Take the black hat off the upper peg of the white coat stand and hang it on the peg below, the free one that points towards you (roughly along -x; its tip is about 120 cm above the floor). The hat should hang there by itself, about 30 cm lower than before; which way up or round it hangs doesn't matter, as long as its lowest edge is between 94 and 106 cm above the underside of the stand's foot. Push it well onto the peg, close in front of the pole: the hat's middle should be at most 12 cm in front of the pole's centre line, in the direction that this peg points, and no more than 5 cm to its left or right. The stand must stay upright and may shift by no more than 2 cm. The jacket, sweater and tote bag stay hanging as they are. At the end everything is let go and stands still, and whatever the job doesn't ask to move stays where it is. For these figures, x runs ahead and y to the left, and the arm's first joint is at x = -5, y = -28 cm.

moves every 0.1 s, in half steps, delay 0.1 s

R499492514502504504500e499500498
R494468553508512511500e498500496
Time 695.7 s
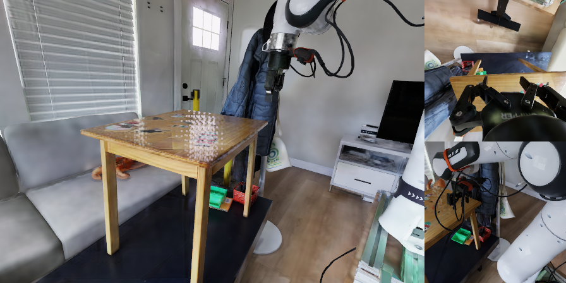C518 R556526439493600499451496413087e648431362

R494428612519524524500e495500491
R503378675532538535500e492500486
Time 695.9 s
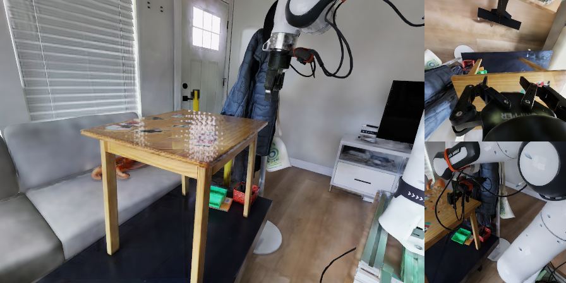C518 R555525443491600502449497414087e648431362

R524328727542552545500e488500482
R523360669532540535500e489500483
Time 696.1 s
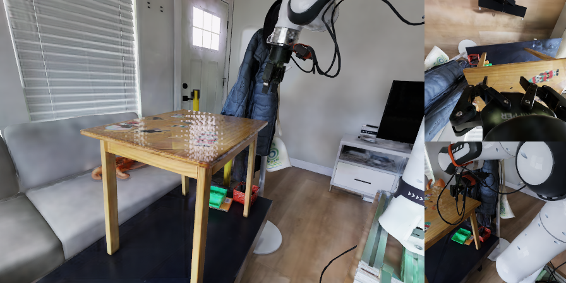C518 R556516457483598512441500419087e647431362

R548332683539544538500e486500482
R577298699549550542500e481500481
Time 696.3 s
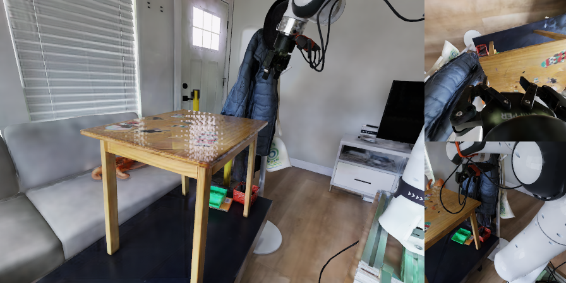C518 R559505472475594524432501427087e647431360

R565336656539540534500e484500486
R604306664546546535500e481500485
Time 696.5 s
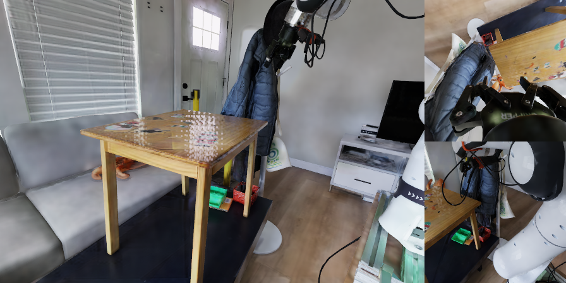C518 R567487491469585542422503438087e646431359

R629282660550548534500e478500489
R601328621539538527500e480500492
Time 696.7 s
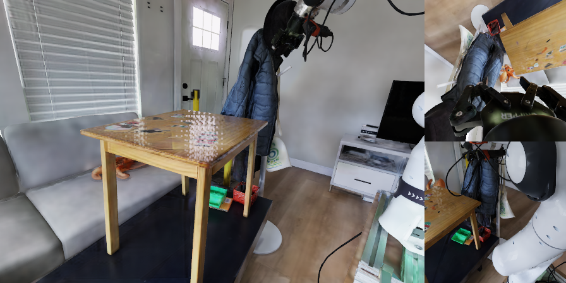C518 R575474502468577556415503447087e644431358

R622318609541538526500e478500493
R622320593543536525500e478500496
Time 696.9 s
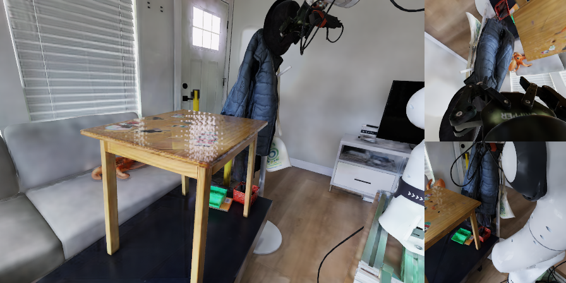C518 R583463510469570564411503454087e643431358

R625322581544534522500e478500496
R600362555534526516500e481500499
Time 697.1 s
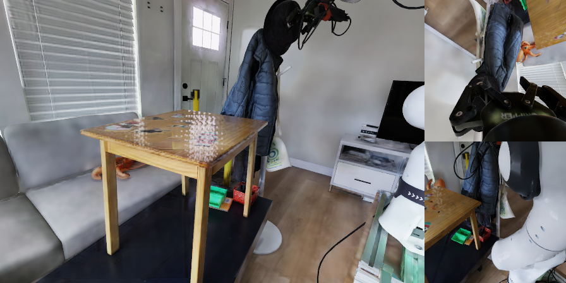C518 R592450517472561575407503463087e642431357

R556416529519516510500e487500500
R517460511508508507500
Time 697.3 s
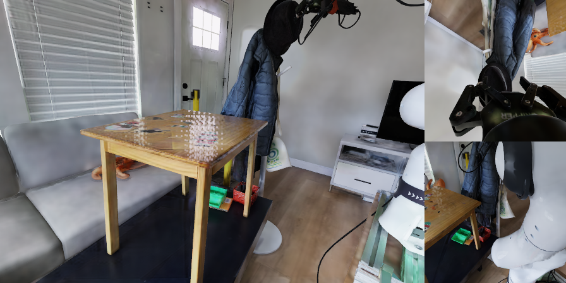C518 R601440521476553581405502470087e641431357

R497482504503502505500
R495488503
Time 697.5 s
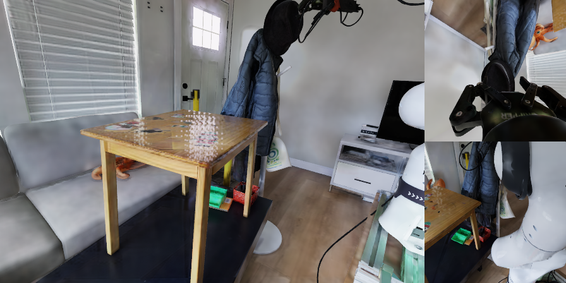C518 R603438522476551583404502471087e641432357

R497488504
R499488503
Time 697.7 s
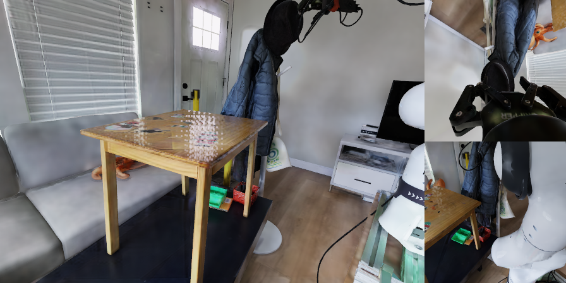C518 R602438522476551583404502471087e641432357

R499490503
R499494503
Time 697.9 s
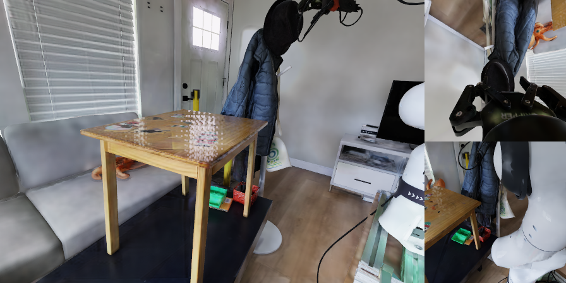C518 R602437522476551583404501472087e641432357

R499496503
hold
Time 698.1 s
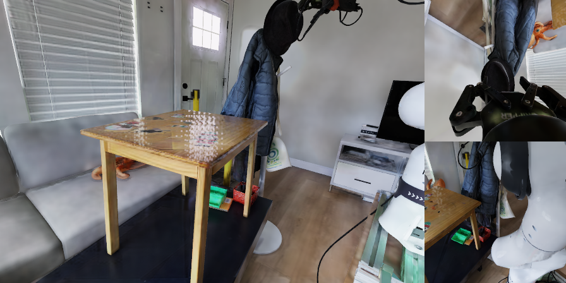C518 R602437522476550583404500472087e640432357

hold
hold
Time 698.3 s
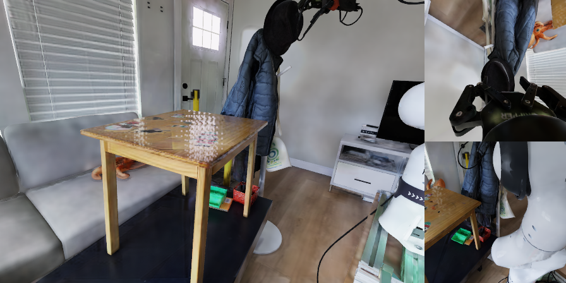C518 R602436522476550583404500472087e640432357

hold
R500516518
R502530533
R503548553501502497500
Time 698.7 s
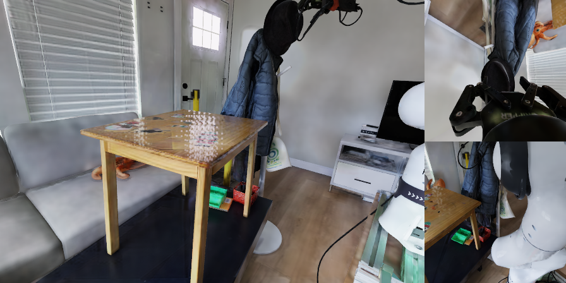C518 R602437523476550583404500472087e640431358

R505562565
R504554559
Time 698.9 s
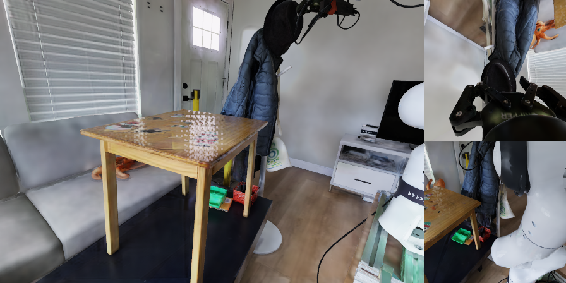C518 R602440526476550583404500473087e640431361

R502554563
R500550568
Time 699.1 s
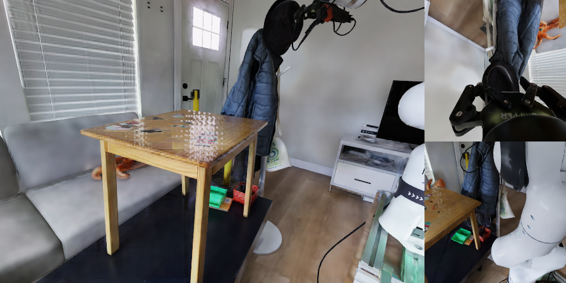C518 R603446531477550583404499473087e640431365

R496540573
R491534577
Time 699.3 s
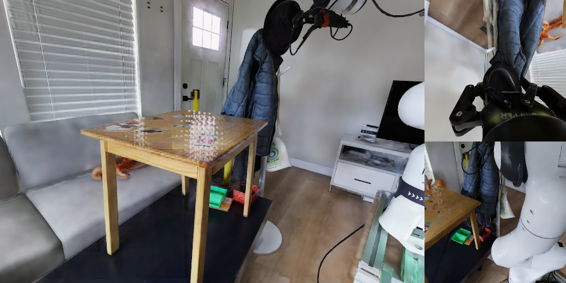C518 R603449535477550583404499473087e639431369

R485520574
R482508568502498495500
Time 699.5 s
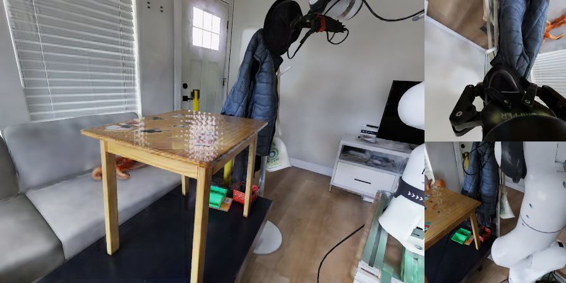C518 R602453541477551583404499473087e639432375

R485498549502498495500
R488494541
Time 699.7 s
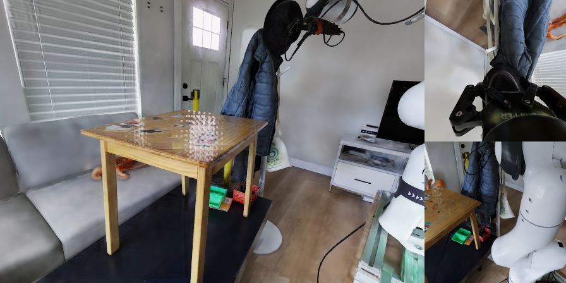C518 R602454545476551583404500473087e639432379

R488492533
R489494526
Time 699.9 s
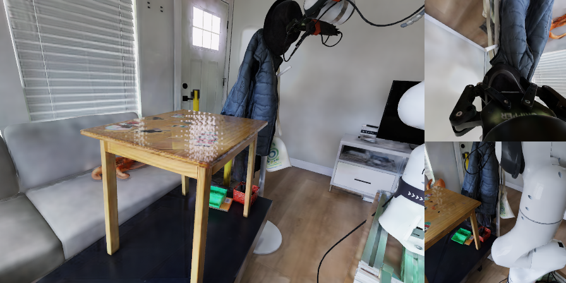C518 R601453548476550583404500473087e638433382

R489496522
R491498514500502496494
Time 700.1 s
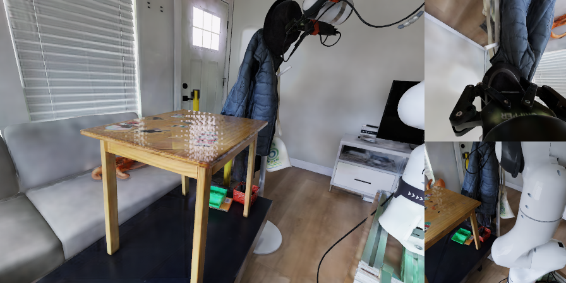C518 R600453550476550583404500472087e638433384

R495498507498502496494
R496500502498502496495
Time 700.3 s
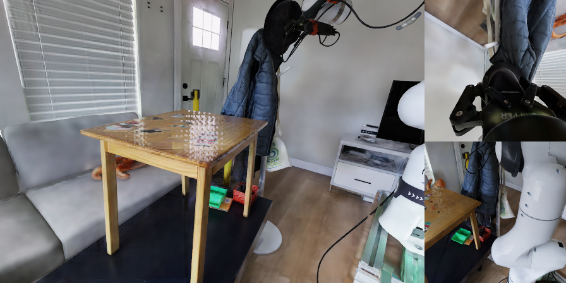C518 R600453551476550584404501472084e638434385

hold
hold
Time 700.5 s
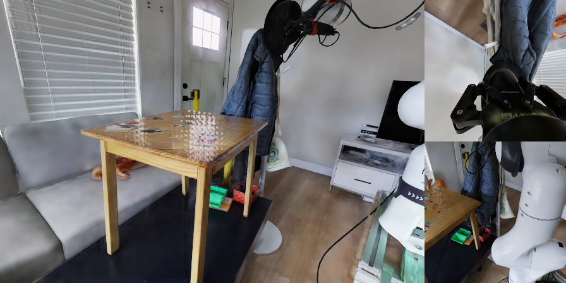C518 R600453551476549584404501473082e638434385

hold
hold
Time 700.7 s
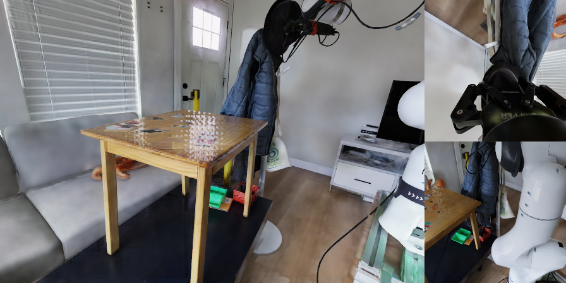C518 R600453551477550584404501473082e638434385

hold
hold
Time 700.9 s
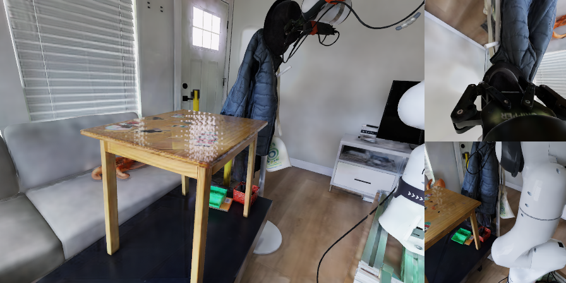C518 R600453551478550584404501473081e638434385

hold
R498500501500500500492
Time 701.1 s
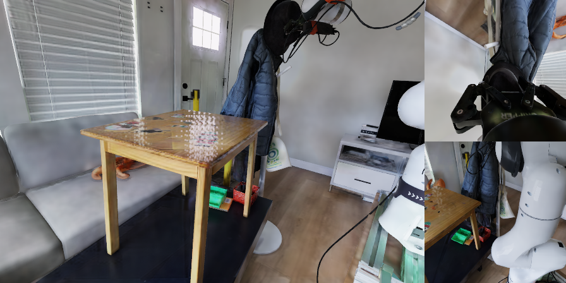C518 R600453551478550583404502473081e638434385

R498500501500500500492
R498500501500500500492
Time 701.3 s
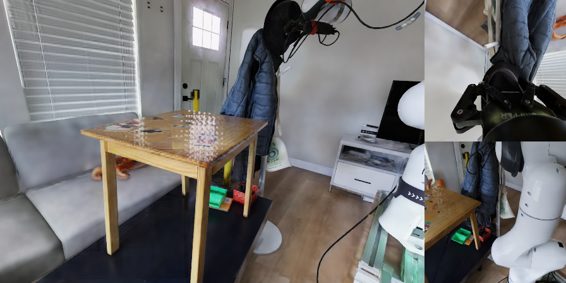C518 R600453551478551583404502473081e638434385

hold
hold
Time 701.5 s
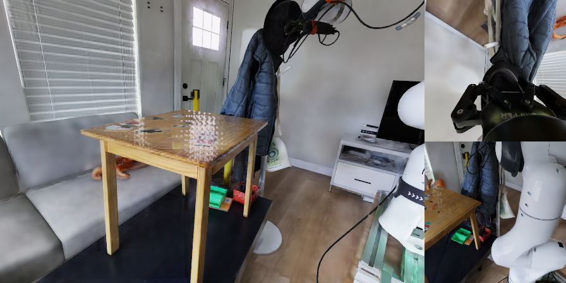C518 R600453551478551583404502473080e638434385

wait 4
R501494497500500500463
R502488495
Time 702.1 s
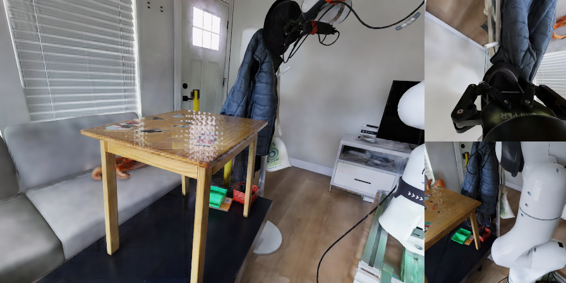C518 R600453551478551583404502473080e638434385

R503478489
R505468484
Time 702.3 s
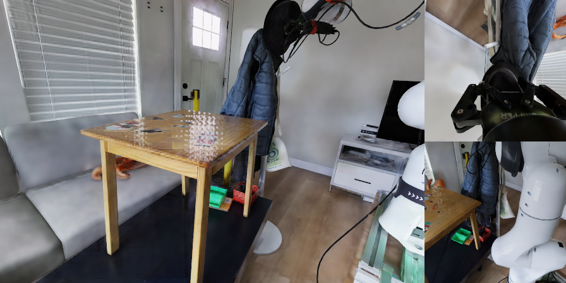C518 R599452551478551583404502473079e638434385

R505472484500500500460
R506478486500500500460
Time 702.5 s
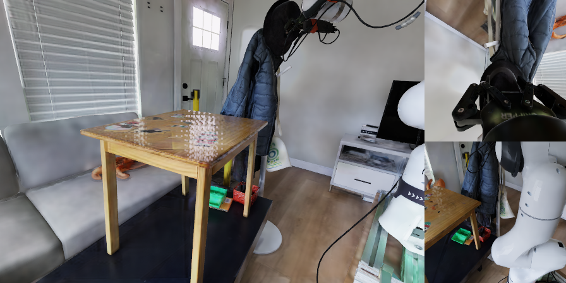C518 R599450551478551583404502473076e638434385

R506484486500500500460
R506490486500500500460
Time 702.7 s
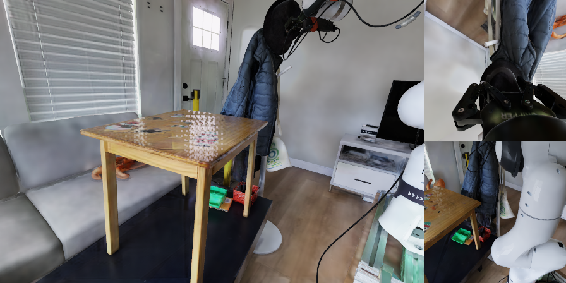C518 R599450551478551583404502473076e638434385

R506490486
R506490486
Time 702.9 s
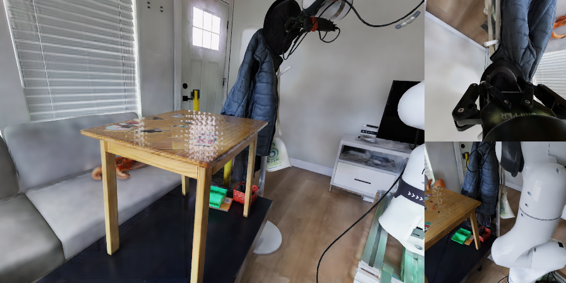C518 R599449551478551583404502473076e638434385

R506492486
R505494488
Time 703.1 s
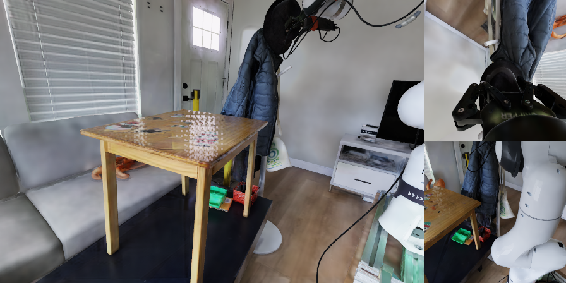C518 R599449550478551583404502473076e638434385

R504500491
R503504494
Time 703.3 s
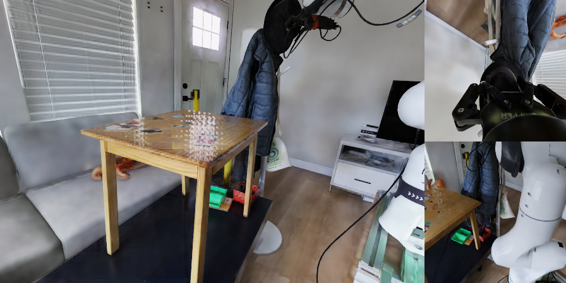C518 R600448550478551583404502473076e638433384

R503508496
R501506497
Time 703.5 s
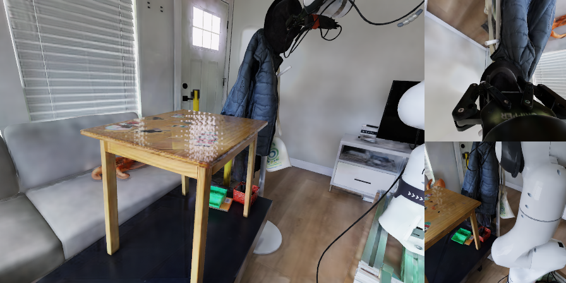C518 R600448549478551583404502474076e638433384

R499504498
hold
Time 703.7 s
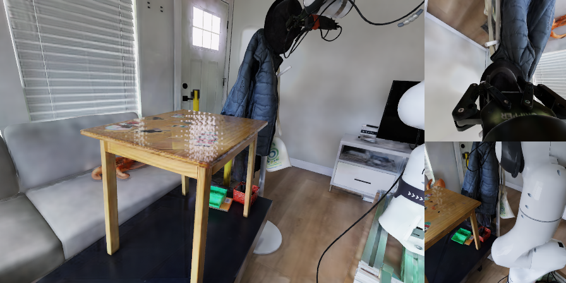C518 R600448549478551583404501474076e638433384

hold
hold
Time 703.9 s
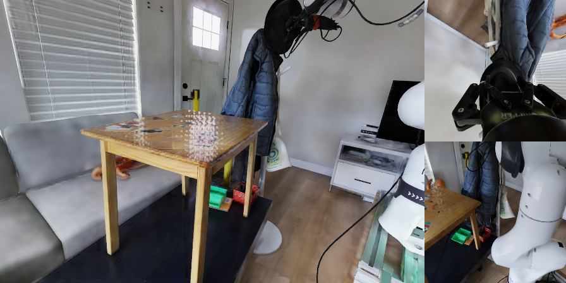C518 R600448549478551583404501474076e638433383

hold
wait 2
R508492482
